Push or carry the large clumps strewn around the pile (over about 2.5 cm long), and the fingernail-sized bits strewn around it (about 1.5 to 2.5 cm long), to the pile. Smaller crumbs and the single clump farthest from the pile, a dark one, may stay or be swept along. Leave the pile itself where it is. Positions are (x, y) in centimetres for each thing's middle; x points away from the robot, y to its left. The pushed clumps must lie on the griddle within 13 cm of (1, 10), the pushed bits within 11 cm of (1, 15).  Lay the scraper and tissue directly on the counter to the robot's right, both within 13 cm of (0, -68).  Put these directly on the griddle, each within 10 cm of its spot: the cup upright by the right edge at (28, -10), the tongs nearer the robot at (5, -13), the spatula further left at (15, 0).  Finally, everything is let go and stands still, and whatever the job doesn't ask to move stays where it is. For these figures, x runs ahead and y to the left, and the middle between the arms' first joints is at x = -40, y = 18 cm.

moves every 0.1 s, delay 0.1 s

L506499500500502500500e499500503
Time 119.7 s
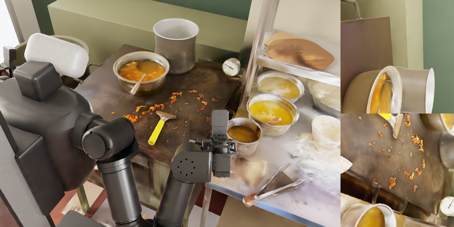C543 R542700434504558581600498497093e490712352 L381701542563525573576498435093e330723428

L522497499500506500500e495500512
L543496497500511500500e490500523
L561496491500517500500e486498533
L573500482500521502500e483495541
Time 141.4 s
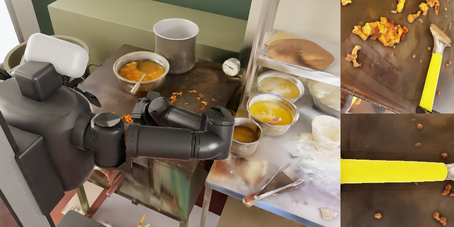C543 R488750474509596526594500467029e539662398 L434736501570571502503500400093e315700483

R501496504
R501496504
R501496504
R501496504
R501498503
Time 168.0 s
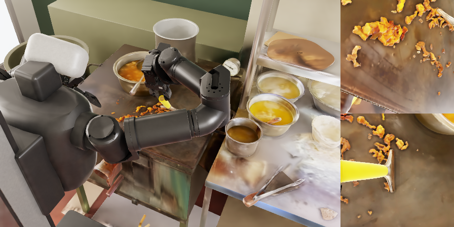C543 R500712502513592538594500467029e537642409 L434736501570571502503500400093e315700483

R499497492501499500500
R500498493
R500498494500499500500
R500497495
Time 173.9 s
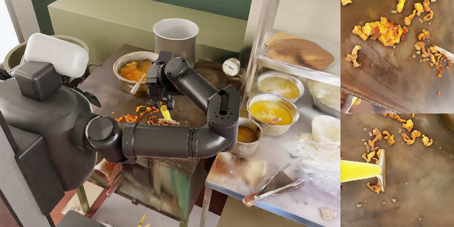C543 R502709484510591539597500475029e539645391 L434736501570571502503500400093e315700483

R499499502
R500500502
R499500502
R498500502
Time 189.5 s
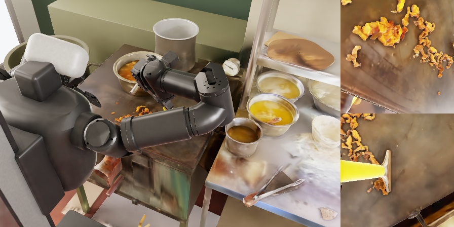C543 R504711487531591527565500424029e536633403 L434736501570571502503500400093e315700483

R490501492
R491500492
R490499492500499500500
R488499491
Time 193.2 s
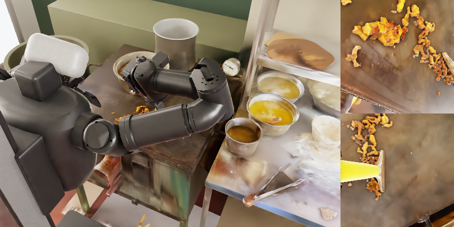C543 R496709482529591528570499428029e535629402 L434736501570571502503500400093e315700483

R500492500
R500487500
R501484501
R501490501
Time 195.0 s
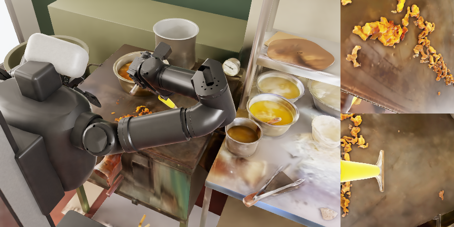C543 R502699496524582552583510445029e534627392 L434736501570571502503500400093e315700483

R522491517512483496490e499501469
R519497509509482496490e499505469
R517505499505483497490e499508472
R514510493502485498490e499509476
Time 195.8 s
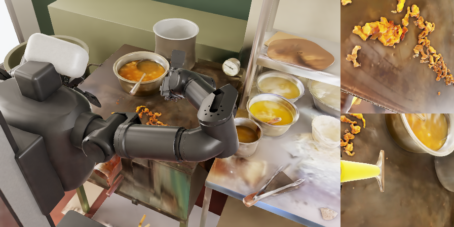C543 R511702496502573568599509487029e533631374 L434736501570571502503500400093e315700483

hold
hold
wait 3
R501500501e500501500
R505499506502500501490e500501500
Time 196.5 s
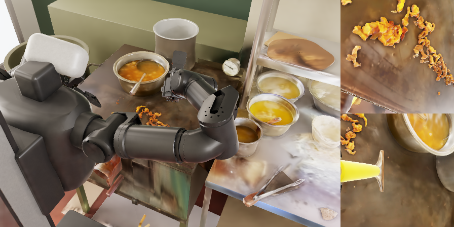C543 R511702496502573568599509487029e533631374 L434736501570571502503500400093e315700483

R510497512504500502490e500499501
R517495517506500502490e500498502
R523494521507500502490e500497503
R529494523508499502490e500497504
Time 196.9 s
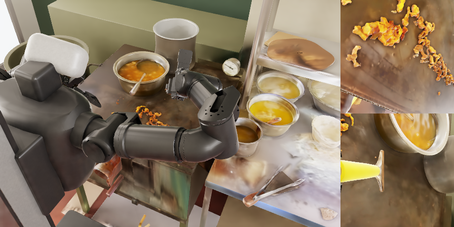C543 R517699503499566575599514490029e534631374 L434736501570571502503500400093e315700483

R533493523509498501490e500497505
R536492520510496500490e500496505
R537492516510494498490e500496506
R538495511508492496490e500496507
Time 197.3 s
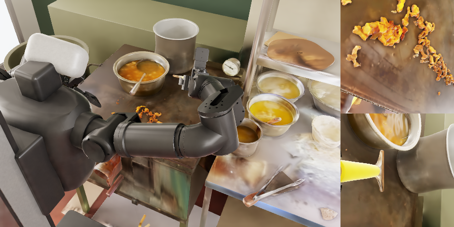C543 R530694512492554584599514500029e534629377 L434736501570571502503500400093e315700483

R536497506507490494490e500496508
R533500499506488492490e500496508
R529505490503485491490e500496508
R525511482500483490490e500496508
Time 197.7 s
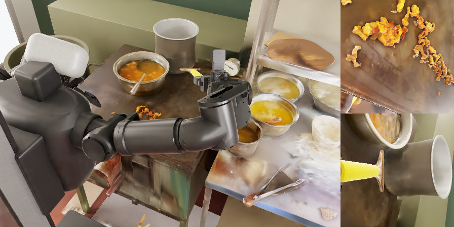C543 R542693512480547586598503521029e534628379 L434736501570571502503500400093e315700483

R522515475497482490490e500496508
R518520467494481490490e500497508
R516523460492481489490e500497508
R515526454490481490490e500497507
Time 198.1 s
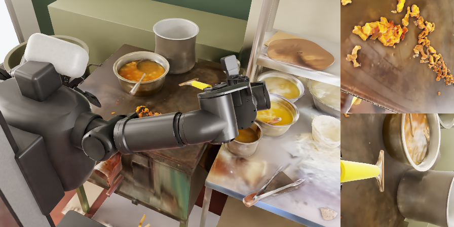C543 R548699498463557574586491550029e534627382 L434736501570571502503500400093e315700483

R514526450488481491490e500498508
R514525449487483491490e500498507
R513521451487485493490e500498506
R512517455487488494490e500498506
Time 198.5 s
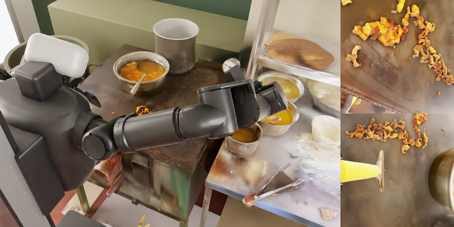C543 R552709477454573550568493573029e534626385 L434736501570571502503500400093e315700483

R511513462489490495490e500498505
R508508472492493497490e500500504
R506505484495496498490e500500502
R502502494e500500502
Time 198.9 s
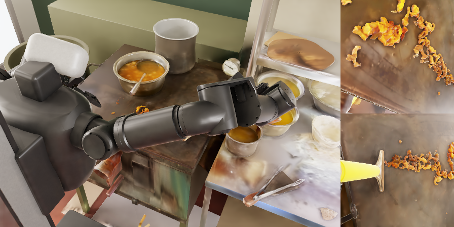C543 R555713465453581535560500580029e534625386 L434736501570571502503500400093e315700483

hold
hold
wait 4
R502506500501500500508
R504511499
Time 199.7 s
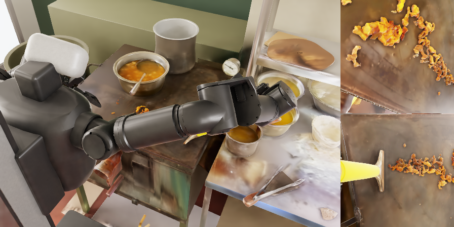C543 R556713464453581535559500581029e534626387 L434736501570571502503500400093e315700483

R505515498
R503510498
R498505503499499500500
R494502509500498500500
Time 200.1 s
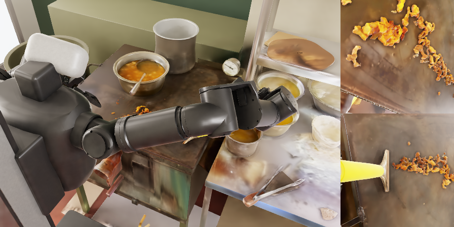C543 R557717464453581535559500581029e535628388 L434736501570571502503500400093e315700483

R491501512500497500500
R491501512500497500500
R491501512500496500500
R491501511500496500500
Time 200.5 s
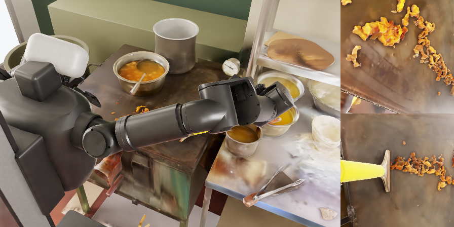C543 R553717469451581533555499584029e535628392 L434736501570571502503500400093e315700483

R494501507
R495501508499496500500
R495501511499494500500
R494501513500492500500
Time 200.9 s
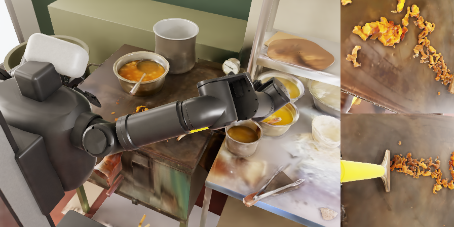C543 R551717474449581529550500587029e535629397 L434736501570571502503500400093e315700483

R495502512500492500500
R495502513499493500500
R495502513499493500500
R495502512500493500500
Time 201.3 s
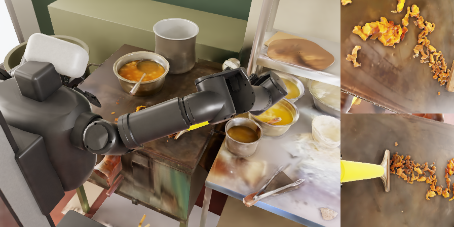C543 R549717479446581523539500592029e535632404 L434736501570571502503500400093e315700483

R496502510500494500500
R497502507500495500500
R496502506500496500500
R494502505499497500500
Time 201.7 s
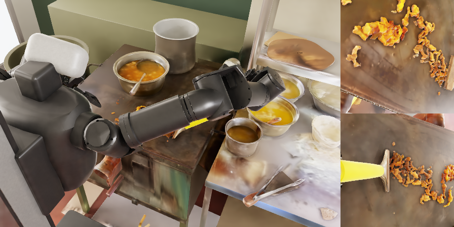C543 R547717483445581520532499595029e535635410 L434736501570571502503500400093e315700483

R493501505
R494500504500498500500
R495500503500497500500
R495501503
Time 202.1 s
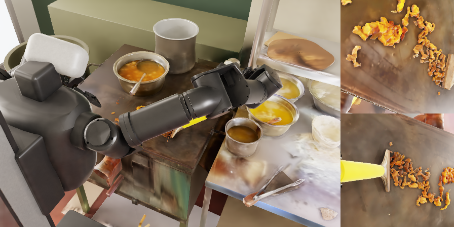C543 R545717484444581518529499596029e535635412 L434736501570571502503500400093e315700483

R496501503500498500500
R496501502
R496501502499498500500
R496500502
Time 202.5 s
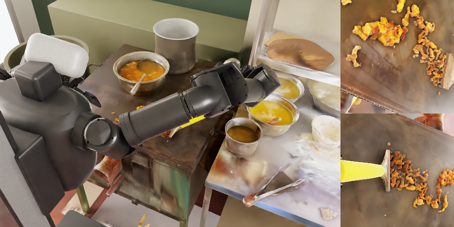C543 R544717486444581516527500596029e534636414 L434736501570571502503500400093e315700483

R497501502
R498501502500499500500
R497501502
R497500501
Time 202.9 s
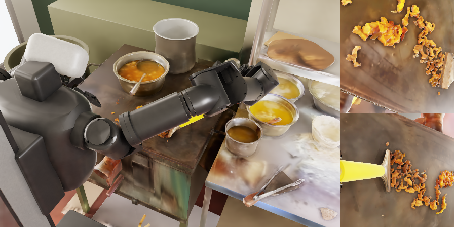C543 R543717487443581515525500597029e534636415 L434736501570571502503500400093e315700483

R498500501500499501500
R498500501
R498501501
R498501501500499500500
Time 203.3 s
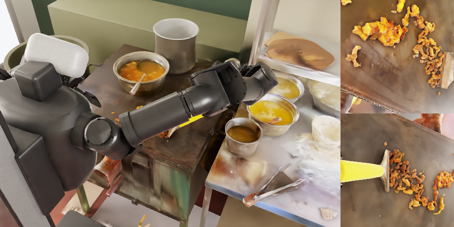C543 R542717487443581515524500597029e534636416 L434736501570571502503500400093e315700483

R498501502
R498501502499499499500
R498500501
R498500501500499500500
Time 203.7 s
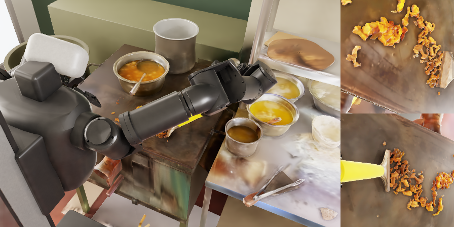C543 R541717488443581514523500597029e534636417 L434736501570571502503500400093e315700483

hold
hold
hold
hold
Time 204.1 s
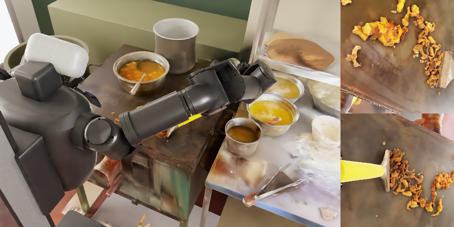C543 R541717488443581514522499597029e533636417 L434736501570571502503500400093e315700483

hold
R495501504500499500500
R491501507500498500500
R488500510
R488500510500498500500
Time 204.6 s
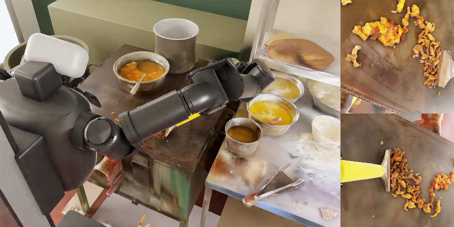C543 R538718490442581512520500598029e533636419 L434736501570571502503500400093e315700483

R488500510
R489500511500498500500
R489500510
R492500507500499500500
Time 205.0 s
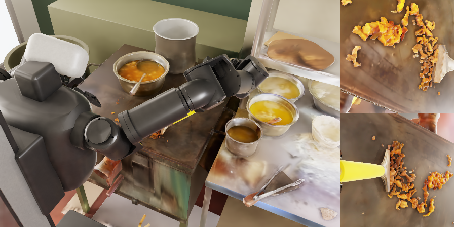C543 R533717494442581511518500598029e531635422 L434736501570571502503500400093e315700483

R491500504
R488500503500499500500
R487500501
R490500500
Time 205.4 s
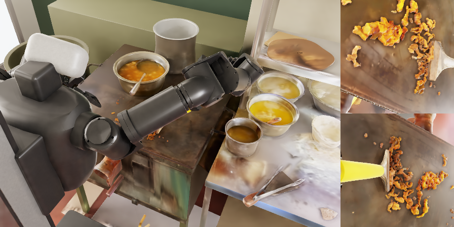C543 R528717496442581510516500599029e530633423 L434736501570571502503500400093e315700483

R494500499
R495500498
R494501498
R494501497500499500500
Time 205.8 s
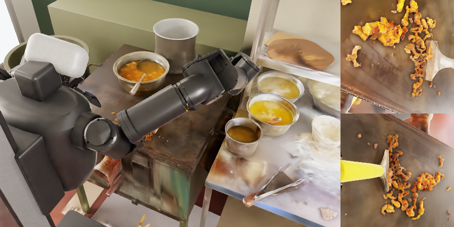C543 R525717496442581510516500599029e530631422 L434736501570571502503500400093e315700483

R494501497
R495501498
R495501498
R496501498
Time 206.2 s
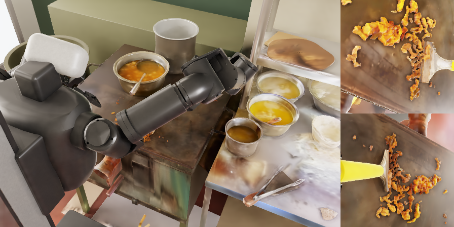C543 R522717495441580509515499599029e530630421 L434736501570571502503500400093e315700483

R497501498
R497501498
R497501498
R499500498
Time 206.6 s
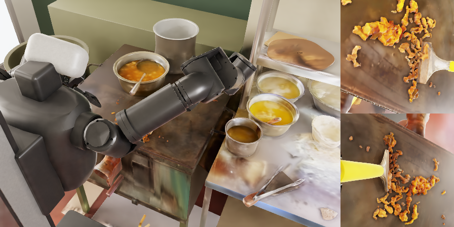C543 R520717495441580509515499599029e529628421 L434736501570571502503500400093e315700483

R498496499
R495491500
R496492501
R499496501
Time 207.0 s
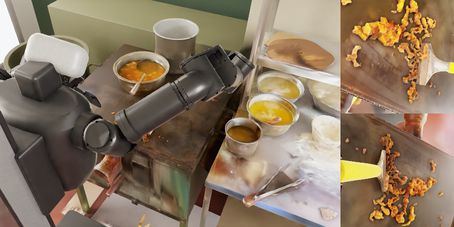C543 R519715495441581509514500599029e529626420 L434736501570571502503500400093e315700483

hold
hold
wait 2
R501500500500500499490
R501499500
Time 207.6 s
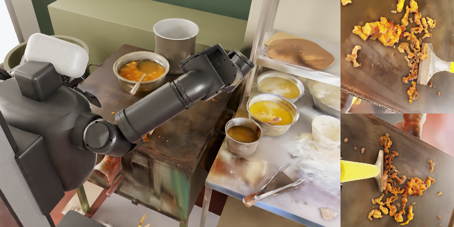C543 R519715495442581509515500599029e529625420 L434736501570571502503500400093e315700483

R501493500
R500487500
R499483500
R500490500
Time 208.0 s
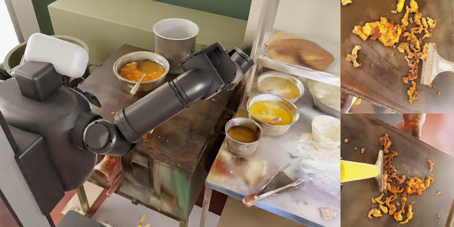C543 R519711495442581509515499599029e528624419 L434736501570571502503500400093e315700483

R500497500
hold
hold
hold
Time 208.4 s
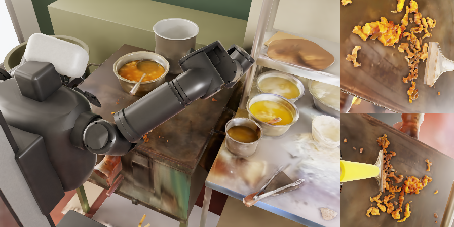C543 R519710495442581509515499599029e528623418 L434736501570571502503500400093e315700483

R503498501500502501490e501500498
R513495504502507501490e502498493
R529491507506514500490e503495485
R545485509509522500490e504492477
R559479508511528501490e505491470
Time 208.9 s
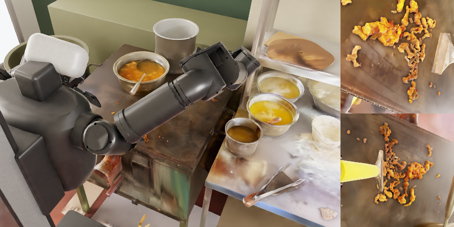C543 R529706498445579526534492594029e529622412 L434736501570571502503500400093e315700483

R574476503513532501490e505493465
R588475495514537501490e505495460
R600475484515541501490e505497456
R608476471516543502490e504501455
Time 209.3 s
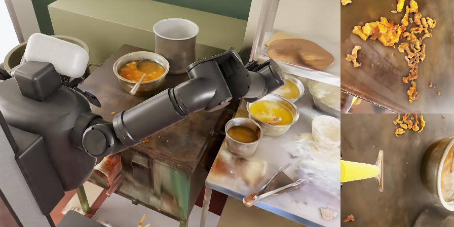C543 R565696497469568566577477560029e531620397 L434736501570571502503500400093e315700483

R611482455516544503490e503506455
R610493438515545504490e502511455
R603505425513545506490e501515457
R591519415512543507490e501519461
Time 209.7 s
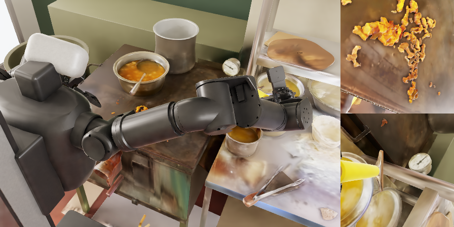C543 R611693473518551584597476494029e532624380 L434736501570571502503500400093e315700483

R577531411510541508490e500521466
R560542410507538509490e500522470
R543548416505534509490e499522475
R529550426504530509490e500521480
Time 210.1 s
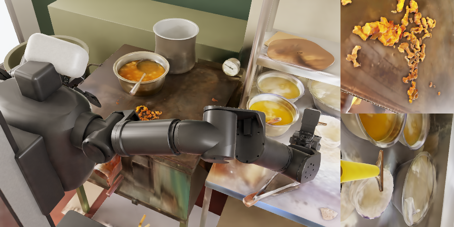C543 R637709435557547567579490440029e532632368 L434736501570571502503500400093e315700483

R517549438502524509490e500520485
R508542452501519507490e500516489
R504530466501514505490e500512493
R501517482501507503490e500507496
